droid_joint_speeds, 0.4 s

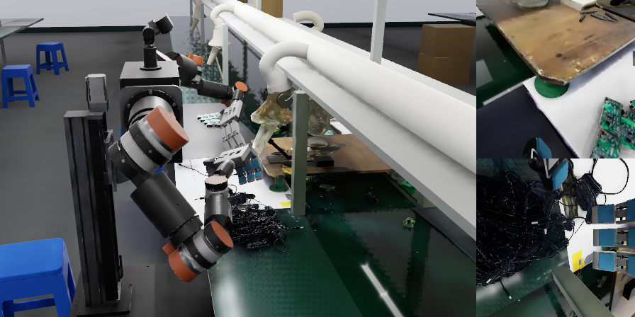R joints 130 -66 3 110 -52 -17 -107, 273 -84 114, 29 -1 -96, -77 -59 -23, 53, tips -101 -59 140, -108 -125 141, -84 -144 139, -57 -160 136. L joints -143 -32 -28 48 -136 -111 -21, 377 523 77, 64 1 -77, 3 -100 1, 137, tips -103 38 147, -153 199 131, -123 215 130, -91 227 130. Camera 42 -1768 838, 13 93 -34, 99 -14 0

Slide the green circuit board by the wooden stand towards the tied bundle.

[0.00, 0.00, 0.00, 0.00, 0.00, 0.00, 0.00, 0.62, 0.000, 0.000, 0.000, 0.000, 0.000, 0.000, 0.000, 0.000, 0.000, 0.000, 0.000, 0.000, 0.02, 0.03, 0.00, 0.04, -0.03, 0.07, -0.03, 0.03, 0.000, 0.000, 0.000, 0.000, 0.000, 0.000, 0.000, 0.000, 0.000, 0.000, 0.000, 0.000]
